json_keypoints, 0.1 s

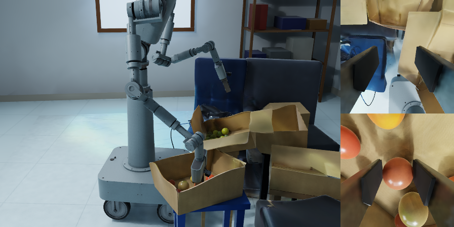R 365 -498 72, 3 24 -97, -21 -95 -24, 45. L 513 171 393, 40 1 -92, 0 -100 0, 56. Base. Head -24 71. Camera 393 -2062 1027, -11 93 -34, 99 11 0
{"right": {"points": [360.9, -526.7, 188.6, 371.8, -467.6, 79.8, 358.2, -528.9, 64.3]}, "left": {"points": [465.4, 170.8, 502.9, 513.1, 133.2, 392.6, 512.9, 209.7, 392.9]}, "base": [0.0, 0.0, 0.000], "head": [-0.419, 1.239]}

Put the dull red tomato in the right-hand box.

{"right": {"points": [361.0, -526.7, 188.6, 371.9, -467.4, 79.8, 358.2, -529.1, 64.3]}, "left": {"points": [465.3, 171.0, 502.9, 513.1, 134.0, 392.6, 512.8, 209.2, 392.9]}, "head": [-0.418, 1.237]}
